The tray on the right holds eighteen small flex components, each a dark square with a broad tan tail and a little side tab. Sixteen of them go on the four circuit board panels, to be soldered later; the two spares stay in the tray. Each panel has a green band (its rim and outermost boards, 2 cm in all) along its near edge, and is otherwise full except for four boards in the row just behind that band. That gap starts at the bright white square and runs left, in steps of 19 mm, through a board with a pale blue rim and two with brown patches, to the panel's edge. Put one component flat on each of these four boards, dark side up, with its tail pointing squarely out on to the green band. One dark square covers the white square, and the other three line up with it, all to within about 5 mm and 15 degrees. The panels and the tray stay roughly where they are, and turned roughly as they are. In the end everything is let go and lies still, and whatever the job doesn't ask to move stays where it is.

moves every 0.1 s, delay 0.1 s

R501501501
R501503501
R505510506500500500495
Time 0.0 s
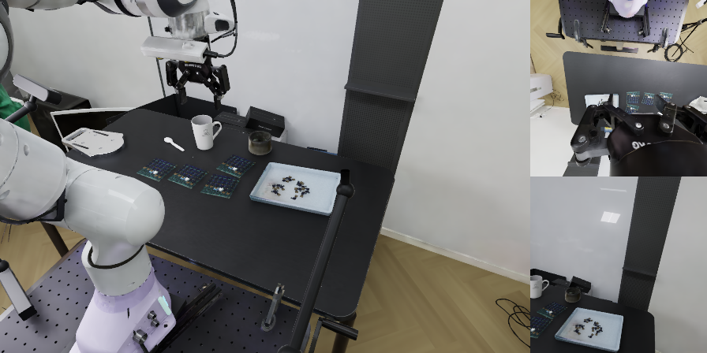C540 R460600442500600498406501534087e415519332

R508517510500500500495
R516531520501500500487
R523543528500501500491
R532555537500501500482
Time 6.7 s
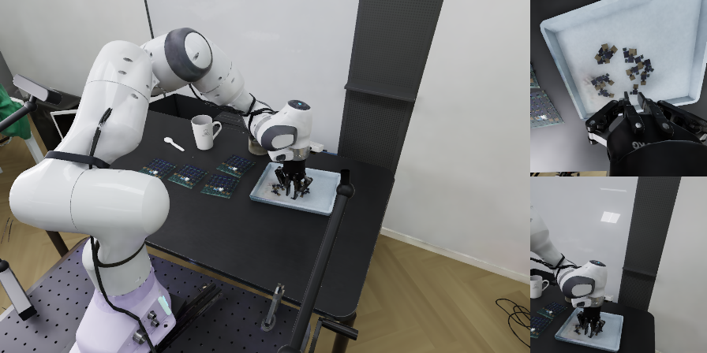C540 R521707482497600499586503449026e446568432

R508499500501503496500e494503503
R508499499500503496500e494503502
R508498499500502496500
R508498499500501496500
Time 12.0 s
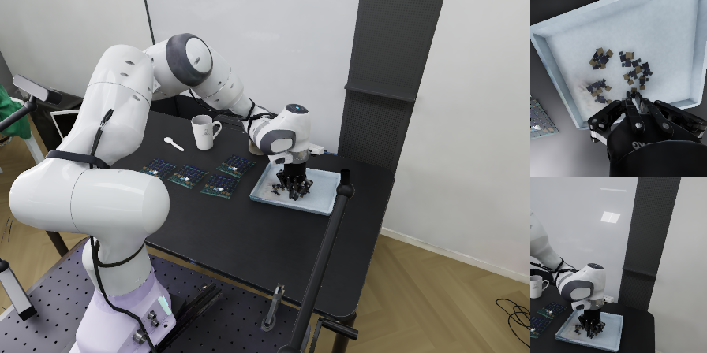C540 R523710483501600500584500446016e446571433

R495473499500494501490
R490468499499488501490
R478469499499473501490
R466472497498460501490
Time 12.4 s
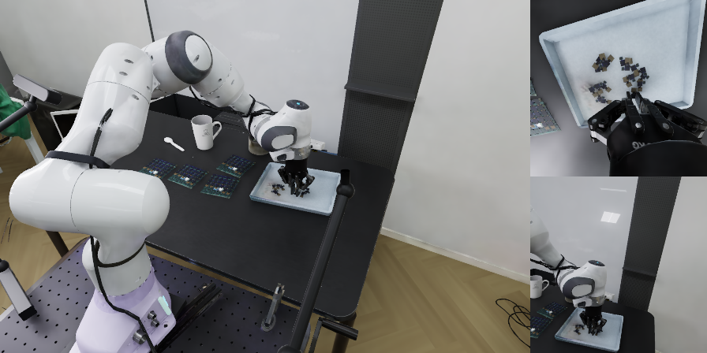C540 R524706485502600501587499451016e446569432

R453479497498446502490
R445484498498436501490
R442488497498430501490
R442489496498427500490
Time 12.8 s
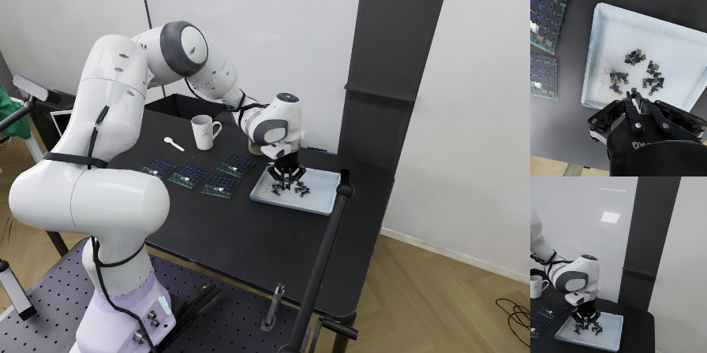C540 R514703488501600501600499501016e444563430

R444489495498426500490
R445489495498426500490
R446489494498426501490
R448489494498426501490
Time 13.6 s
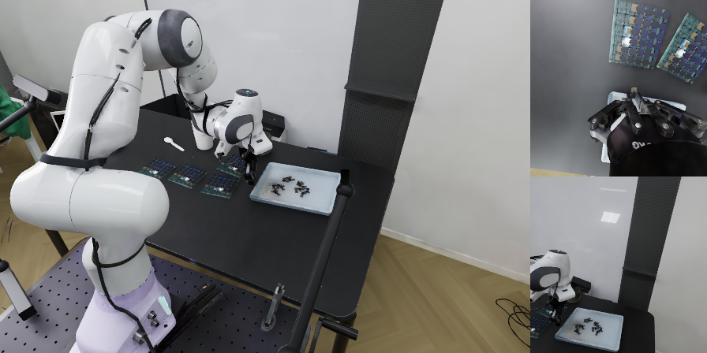C540 R484702495501600501508499600016e441553425

R451495491498426500490
R452498491498426500490
R456503490498429500490
R459507490498433499490
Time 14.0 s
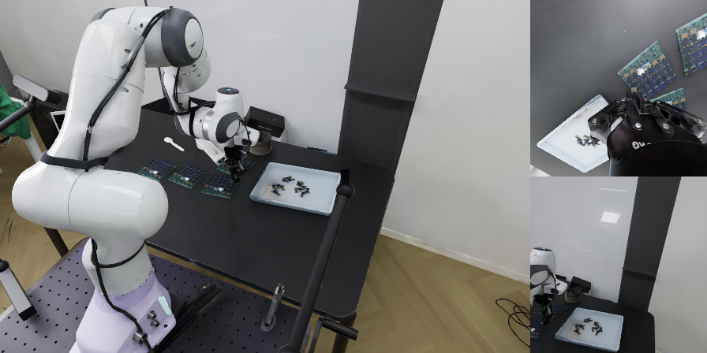C540 R469702498500600502438498579016e442551424

R468510489498445499490
R475513489498456499490
R486514488498471499490
R494514488498481499490
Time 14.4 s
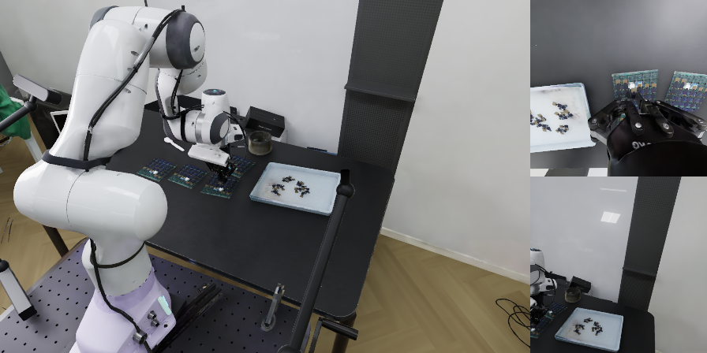C540 R458704499499600502407498537016e443552424

R499513487497489499490
R501511488497493499490
R501509489498495498490
R500508491498495498490
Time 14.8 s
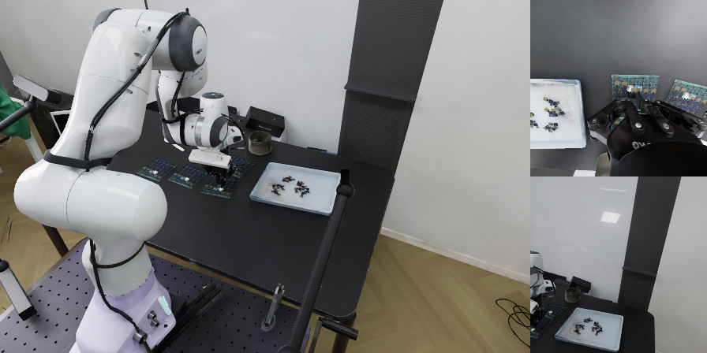C540 R457706498499600502404498529016e444553425

R500507491498496499490
R500506490497496499490
R500505490498496499490
R500505490498496499490
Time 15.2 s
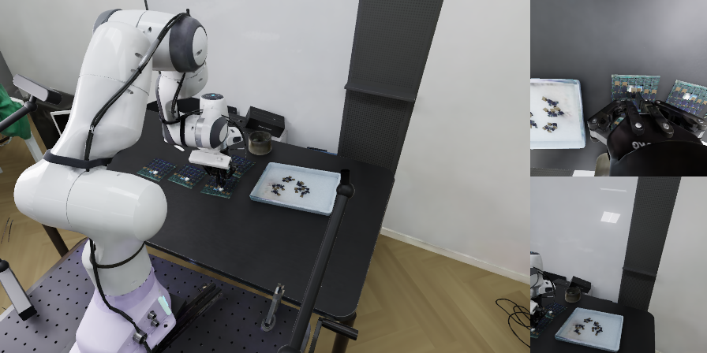C540 R457706498499600502404498528016e444553425

R500505491498497499490
R501503492498498499490
R501501494
R502499496
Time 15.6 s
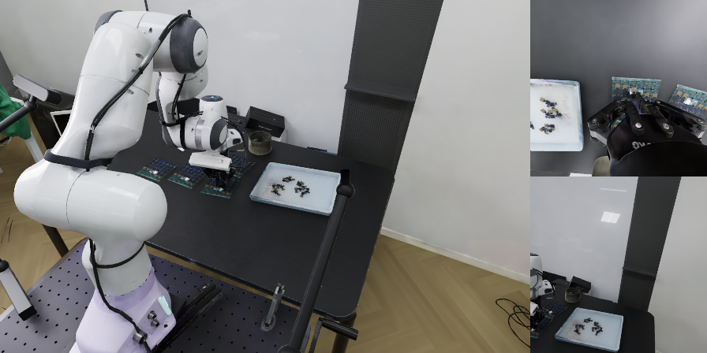C540 R457708497499600501403499525016e444554425

R502498497
R501498498
R500498499
R499498499
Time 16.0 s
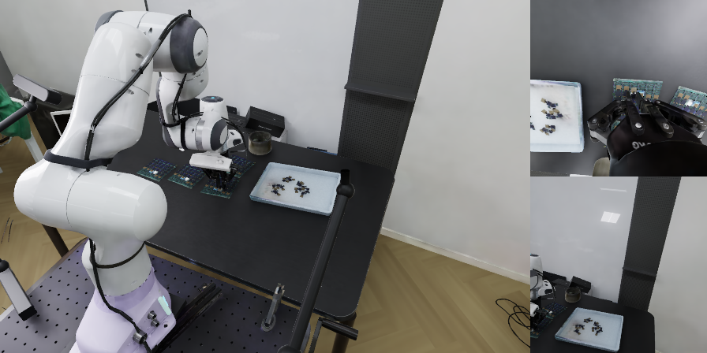C540 R457708496499600500403499525016e444554425

R499498500
R499498500
R500498500
R500498500
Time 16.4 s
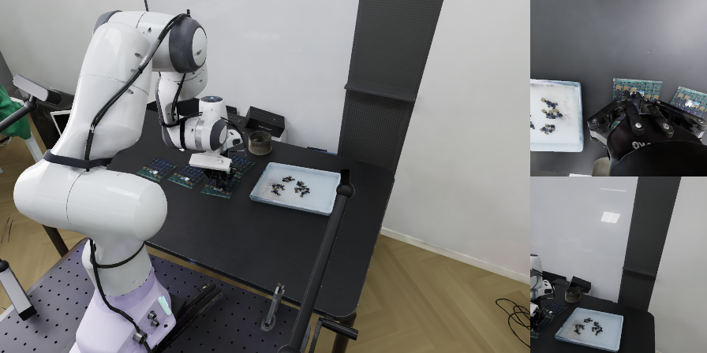C540 R457708496500600500403500524016e443554425

R500498499
R500498499
R500498499
hold
hold
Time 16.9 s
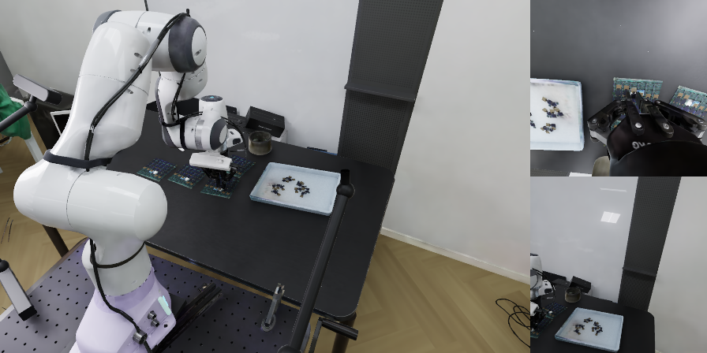C540 R457708496500600500403500524016e443554425

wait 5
R499502501e499502501
R498506501e498505503
R497508502e498506504
R497508502e498506504
R498508502
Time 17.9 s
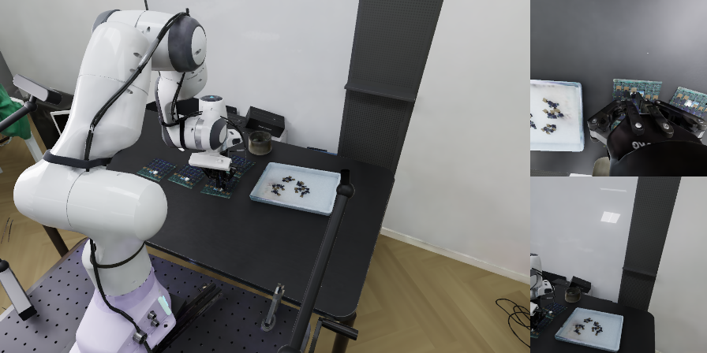C540 R457708496500600500403500525016e443553425

R499507502
R499507503
R499507503
R499506504
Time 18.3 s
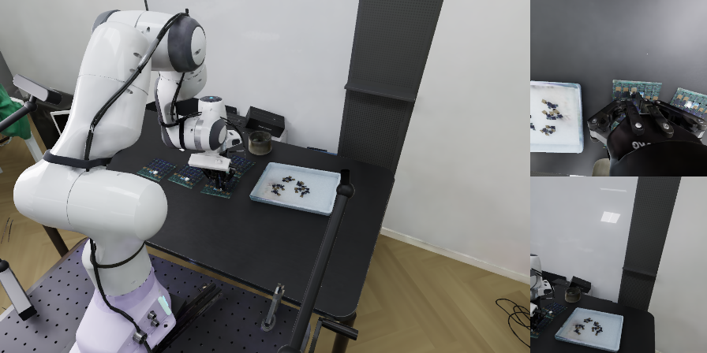C540 R457708495500600499403500525016e443554425

R500504505
R501502506
R501501505
R501500503
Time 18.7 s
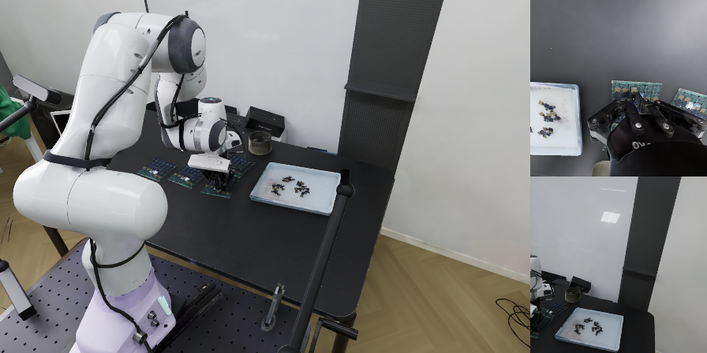C540 R456710496500600499403500525016e443555426

hold
hold
hold
hold
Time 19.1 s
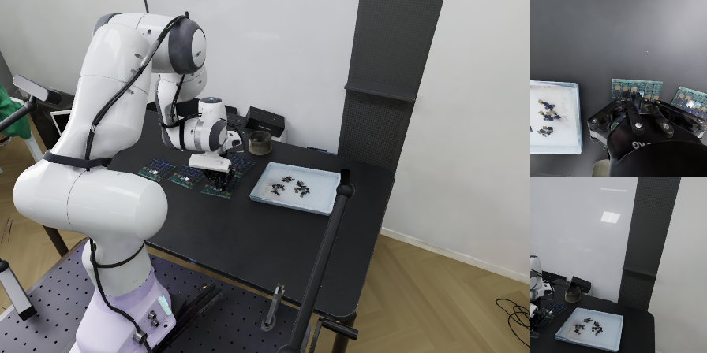C540 R457710497500600500403500525016e443555426

hold
hold
R500500499500500500518
R500500499500500500518
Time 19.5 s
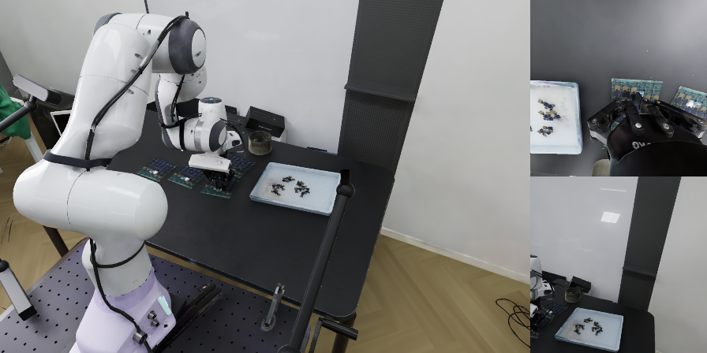C540 R457710497500600500403500525016e443555426

R500500499500500500518
R500500499500500500510
hold
hold
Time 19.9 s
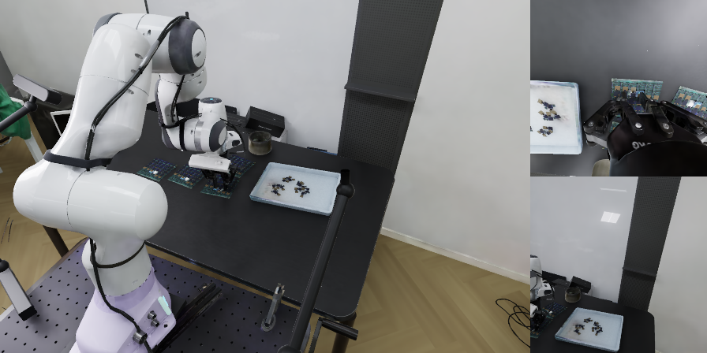C540 R457710497500600500403500525034e443555426

hold
R500497499
R500494499
R500487499
R500480499
R508474498500500500486
R515470495499501500486
R534471489499503500489
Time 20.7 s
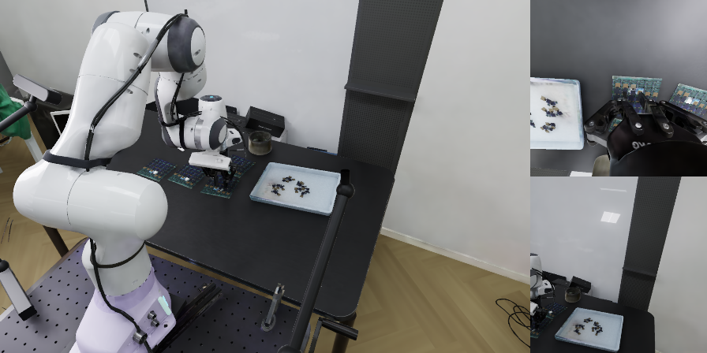C540 R458707498500600501403500526026e443554425

R549475484498504501500
R568481480497506502500
R580487478497507502500
R586490479497507502500
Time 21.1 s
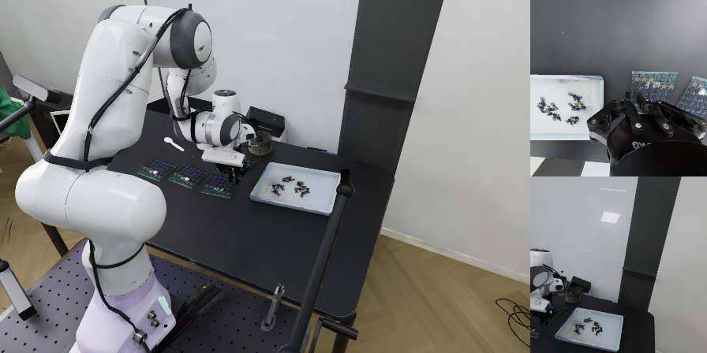C540 R473702495502600502405501530020e448551422

R587493482497508502500
R586496486498508502500
R585501489498507502500
R581508491498507503500
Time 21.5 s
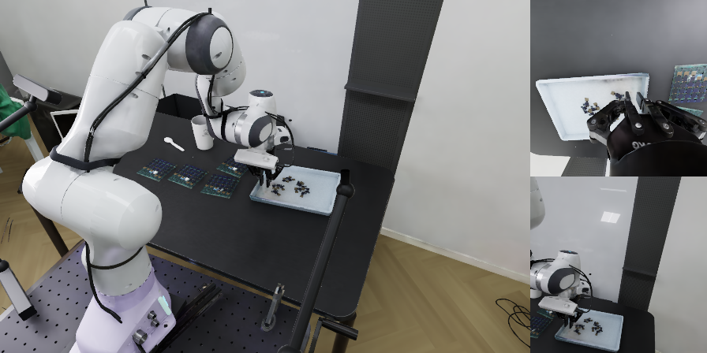C540 R501700488502600502408501538020e459551417

R578513492498507503500
R562516496498505503500
R549518498498504503500
R528515502498502503500
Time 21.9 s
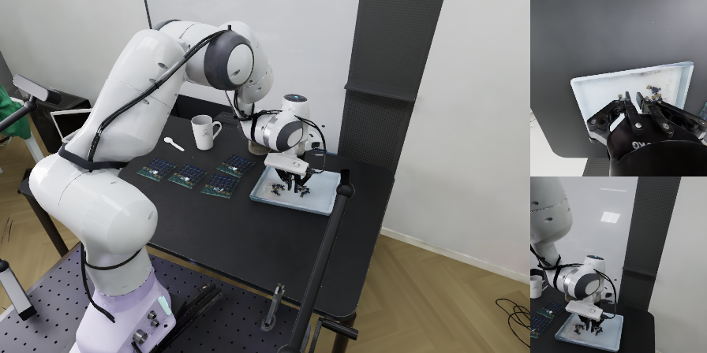C540 R524702483502600501411501545020e468557415

R515512504499501503500
R505508505
R502505504
R501503503
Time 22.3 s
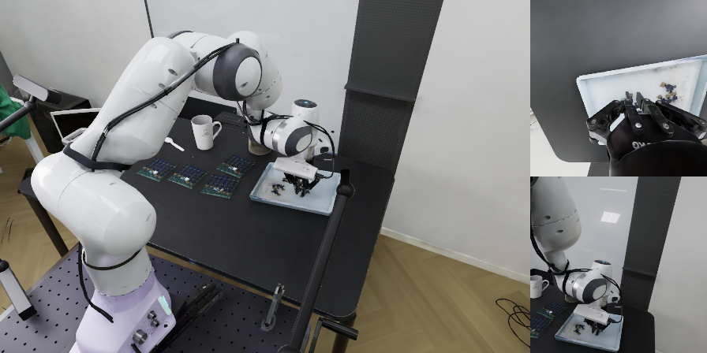C540 R529706483502600501411501546020e472562416

R500502502
R500501502
hold
hold
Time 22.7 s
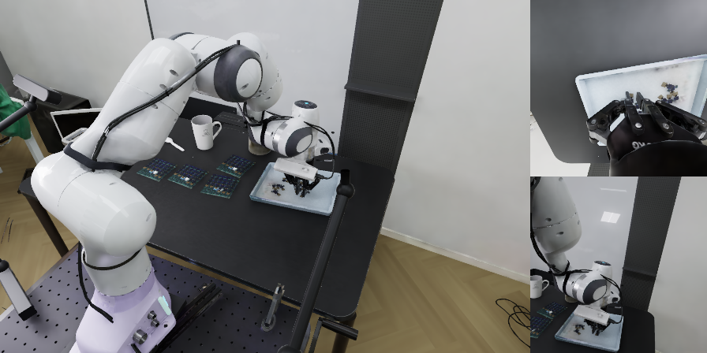C540 R529707483502600501411501546020e472563416

hold
hold
hold
hold
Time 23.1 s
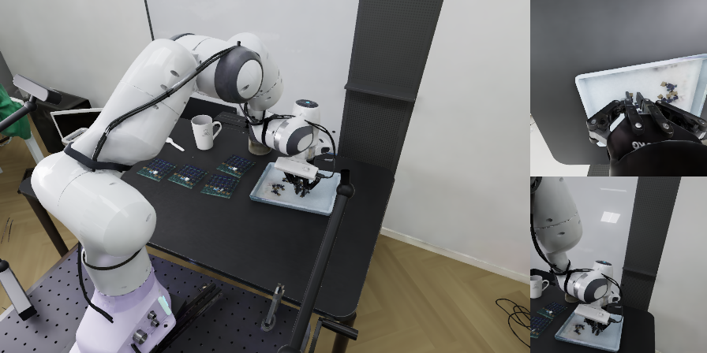C540 R529706484500600500411500546020e472563416

hold
hold
hold
hold
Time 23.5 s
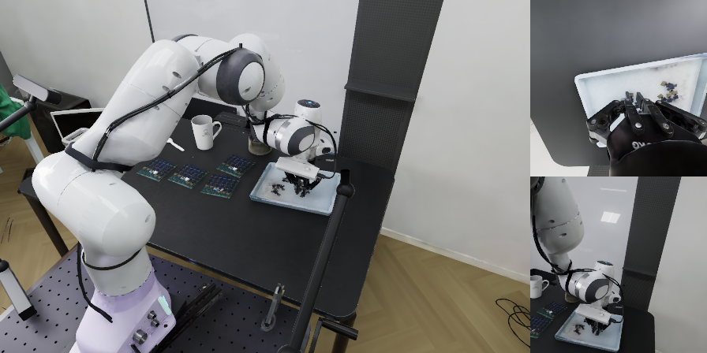C540 R529707484499600500411499546020e473564416

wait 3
R500504499e500502501
R500511499499498499500e502508502
R500515499e503510503
R501513500e503509502
R503509501
R504504501
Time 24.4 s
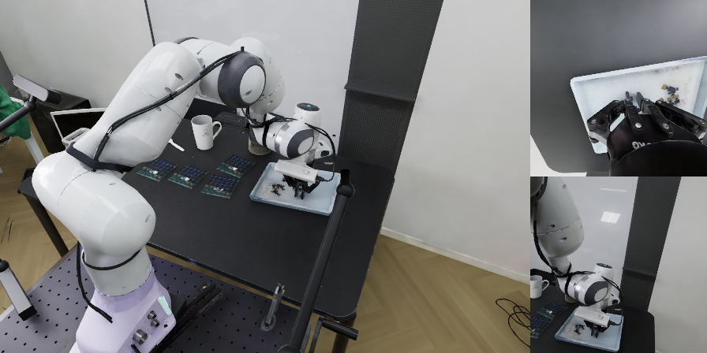C540 R528710483498600499411499545020e474566417

R505501502
R505501501
R504501501
R502501501
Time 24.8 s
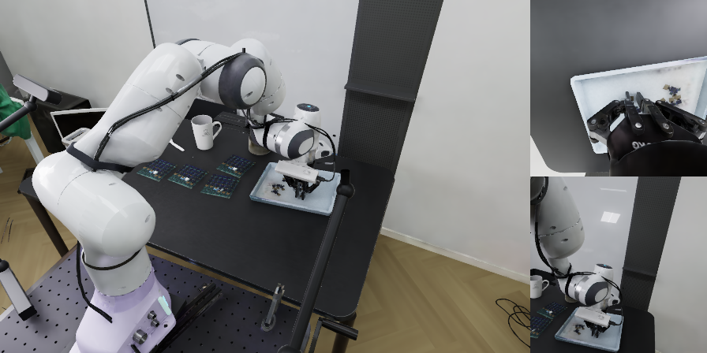C540 R529710483499600499410500544020e474566417

R501501501
hold
R500501501501501500479
R500500501501500500480
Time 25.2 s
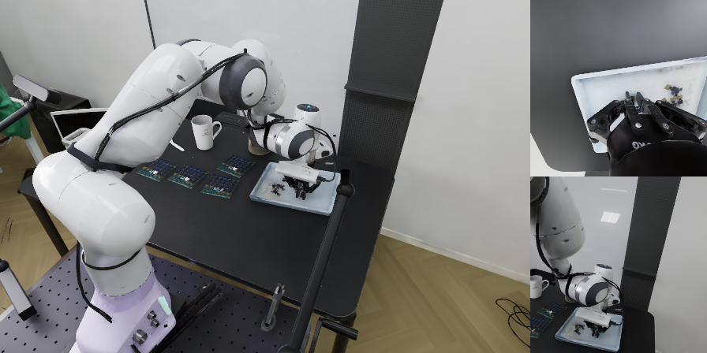C540 R529710483500600499410500544019e474567417

R499500500500500500483
R499500500500500500491
R499500500500500500491
R499500500500500500491
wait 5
R499497500
R499494499
R499487499
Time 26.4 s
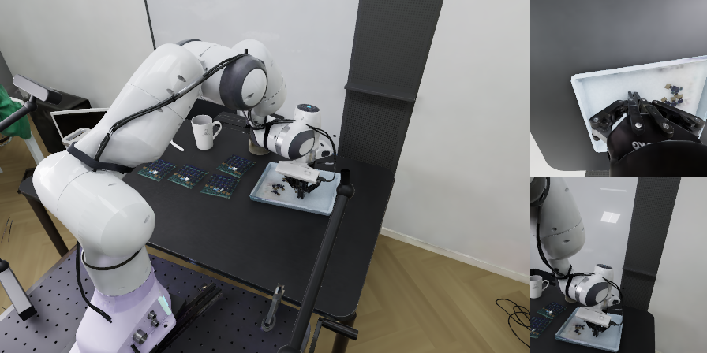C540 R529710484500600500410500544009e475567416

R500480498
R499473498
R497468497
R484470495
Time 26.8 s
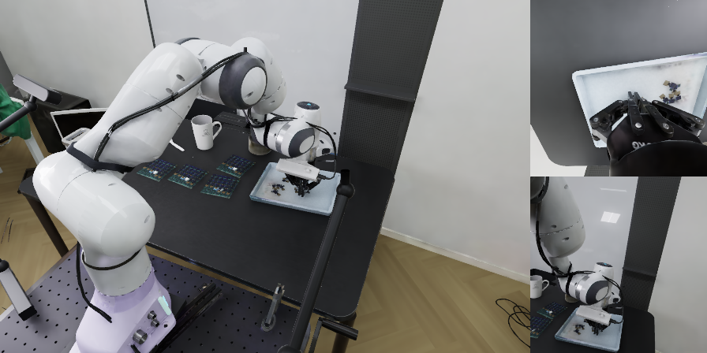C540 R530708485501600501410500544009e474565416

R472473494498499501491
R449480494497498501491
R432484496497497501491
R416487498498496500491
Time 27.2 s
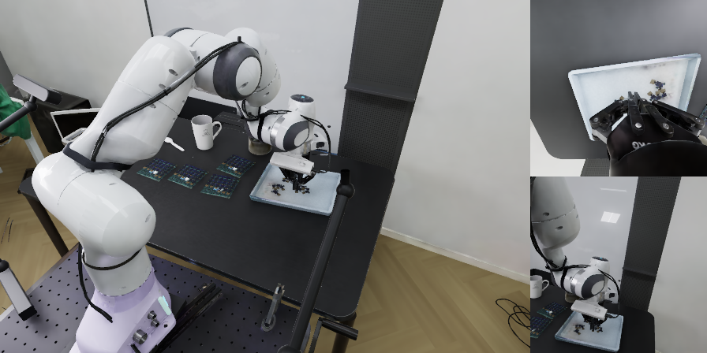C540 R522703487500600501410499543009e470560416

R407488498499495499491
R404488497499495499491
R405488496499496499491
R408489495499496499491
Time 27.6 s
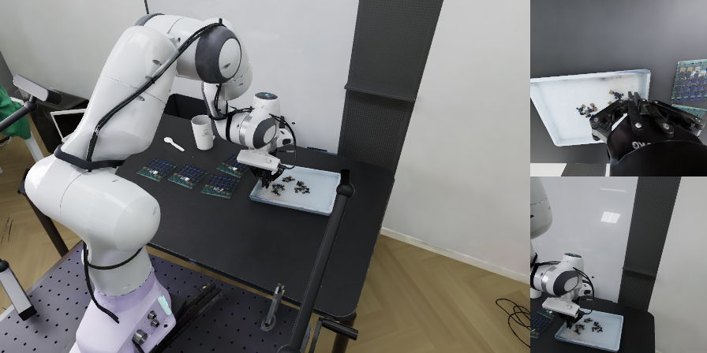C540 R494703491499600501407499538009e460554419

R410491496499496499491
R417496496499496499491
R422500497499496498491
R440503496499497498491
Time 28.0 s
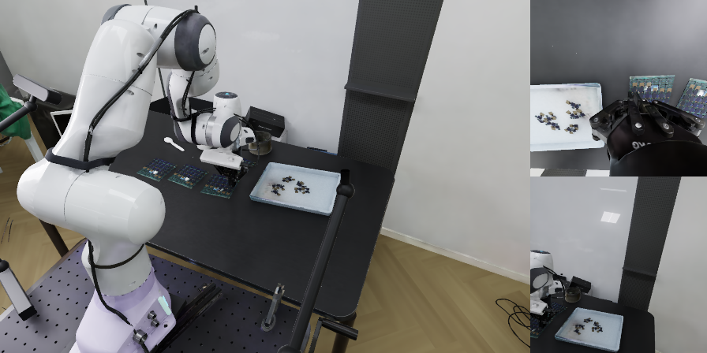C540 R465704494498600501406498533009e448551422

R456505496
R479504496
R496504496
R506504497
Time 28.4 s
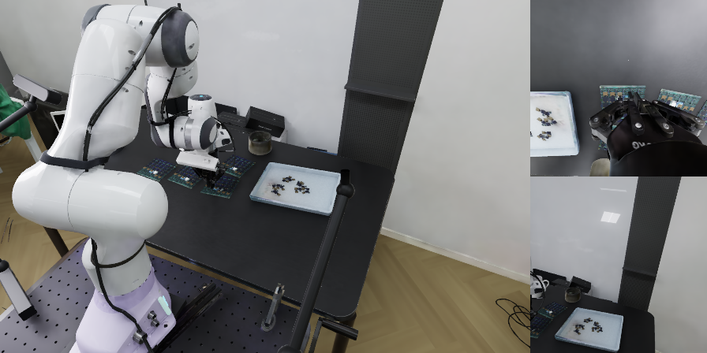C540 R448706494498600500405498531009e440551424

R509504497
R509503497
R508502498
R508501499
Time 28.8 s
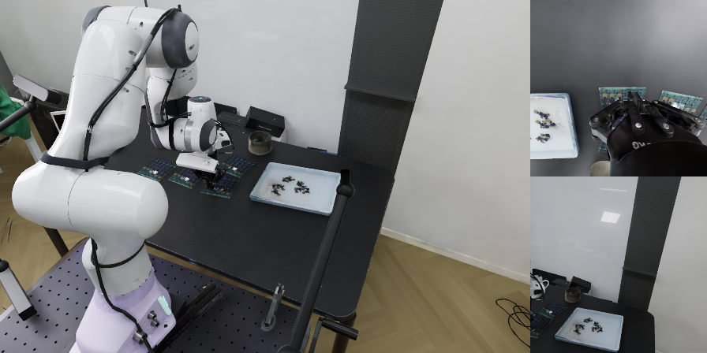C540 R448707494499600500405499531009e440551425

R507500499
R507500499
R507499499
R506499499
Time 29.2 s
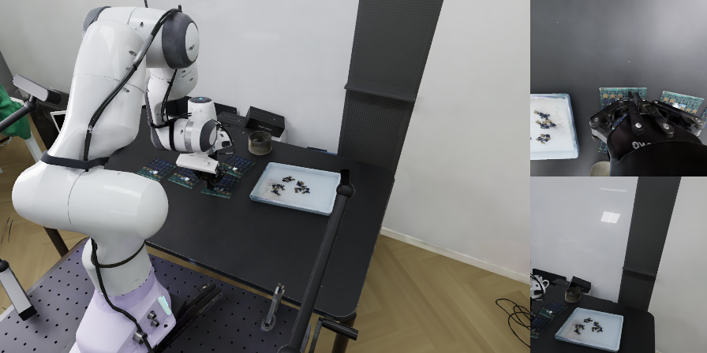C540 R449708494499600500405499531009e440552425

R504499500
hold
hold
hold
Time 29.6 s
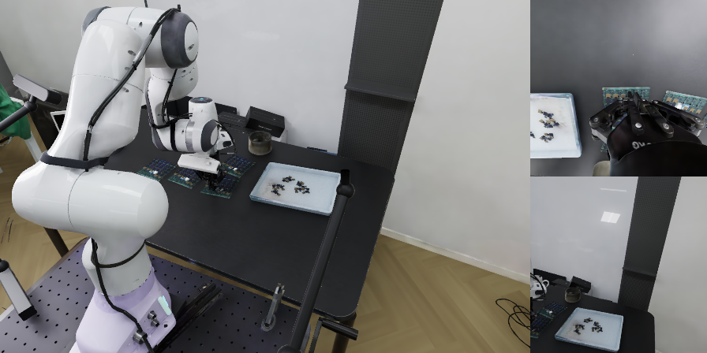C540 R450708493500600500405500531009e439552425

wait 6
R500502499e501501500
R500506499e501504502
R500508499e501505503
R500508499e501505503
R500507499
R500506500
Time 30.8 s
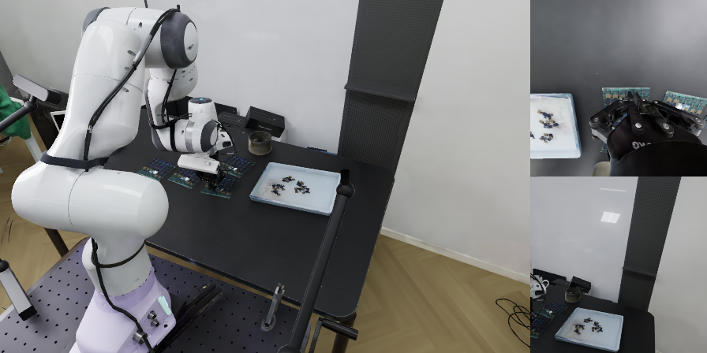C540 R450708493500600499405500531009e439552425

R500505501
R500504501
R500504501
R500504501
R500503501
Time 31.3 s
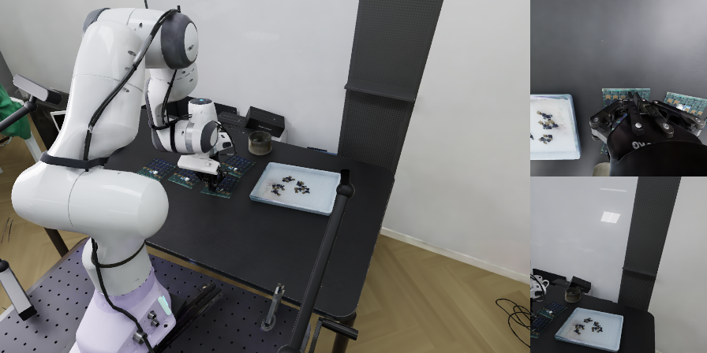C540 R450709493500600499405500531009e439552425

R501502502
hold
hold
hold
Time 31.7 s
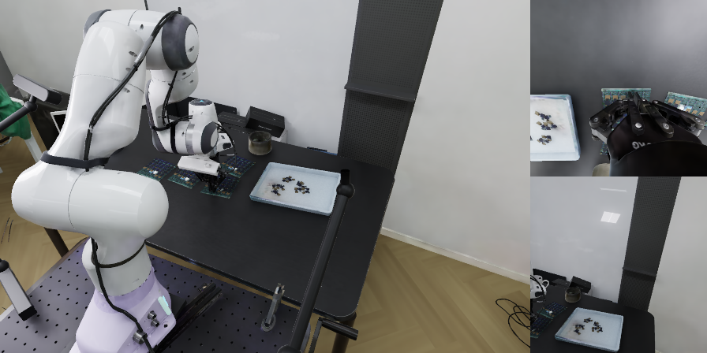C540 R450710494500600500405500531009e439553426

hold
hold
hold
R500500499500499500526
R500500499500499500526
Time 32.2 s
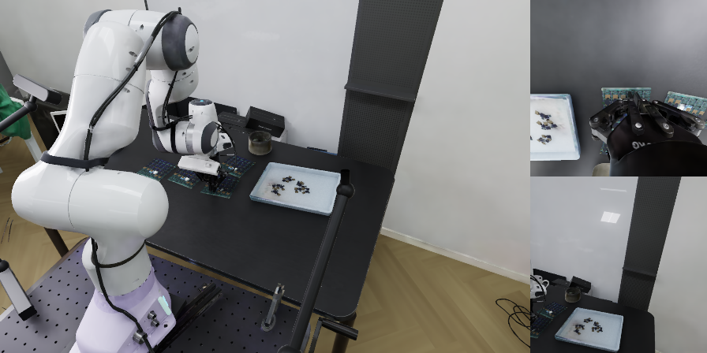C540 R450710494500600500405500531009e439553426

R500500499500499500525
R500500499500499500516
R500500499500499500506
hold
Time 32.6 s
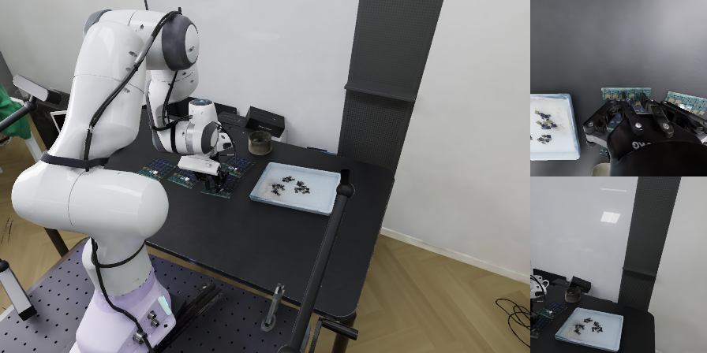C540 R450710494500600500405500531035e439553426

hold
R500497499
R500494499
R500487499
R500481499
R508474498500496501486
R515470495499492501486
R534472490498482501489
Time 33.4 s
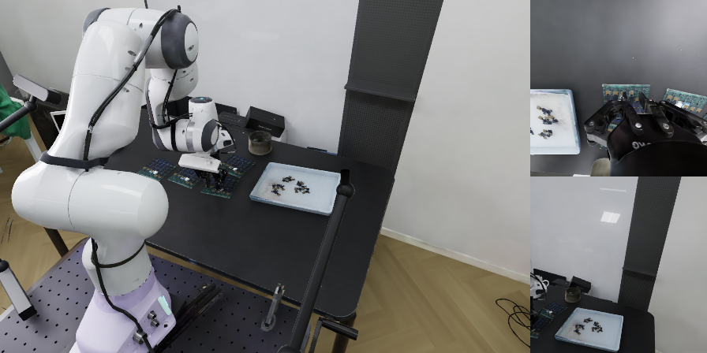C540 R451707495501600501404500529026e440552425

R549475486498473501500
R567481483498463501500
R578486482497457501500
R584492483497453501500
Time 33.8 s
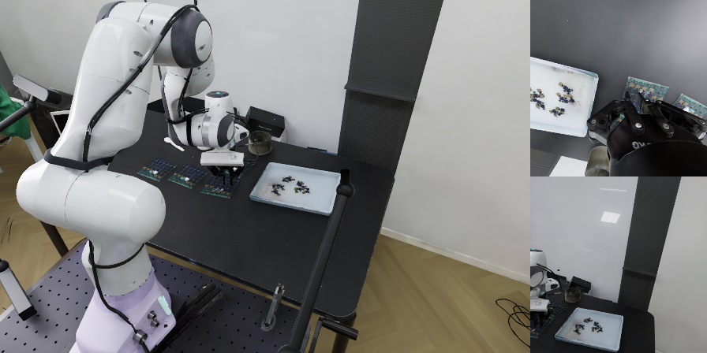C540 R468702493502600502400502500020e449549420

R586495487497452502500
R580502492498453502500
R575509496498455502500
R557514500498463502500
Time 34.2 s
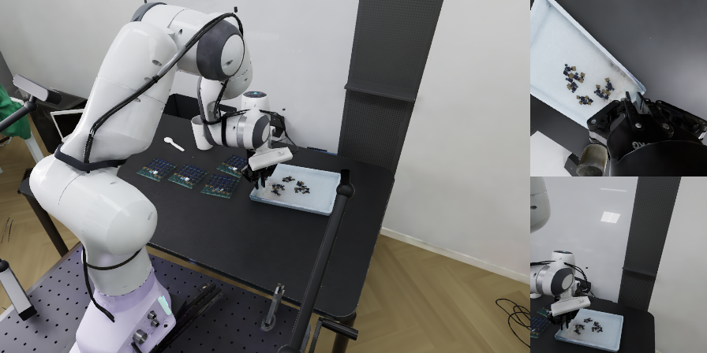C540 R496700486502600501411502454020e465551413

R543516503499471503500
R522514506499481503500
R509511507499489502500
R500507507499494502500
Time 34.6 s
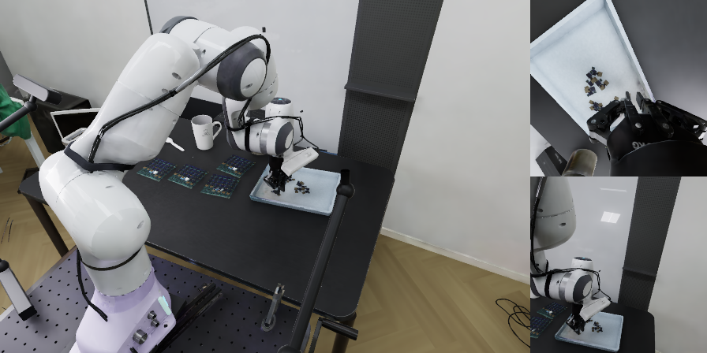C540 R511705484501600501428502431020e474557410

R496504506498497502500
R496502505
R498501504
R498500503
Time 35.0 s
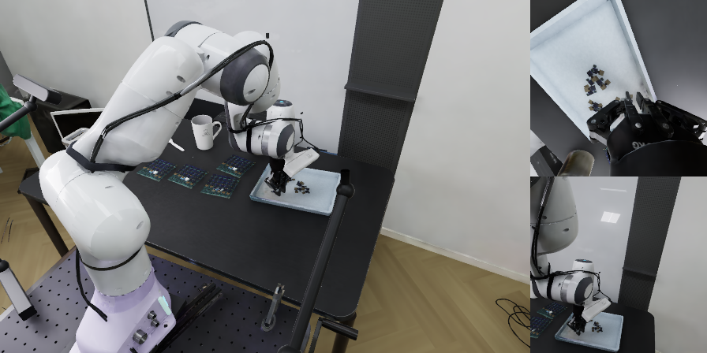C540 R511707485501600501430501428020e475559411

R498499503
R497499503
R497499502
R498499502
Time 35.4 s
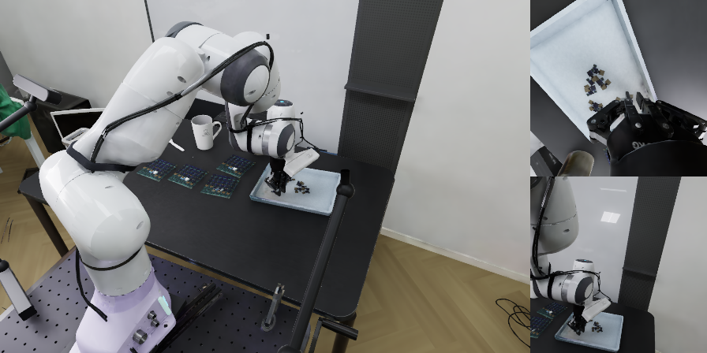C540 R511707486501600500430500428020e476559411

R499500501
R499500501
hold
hold
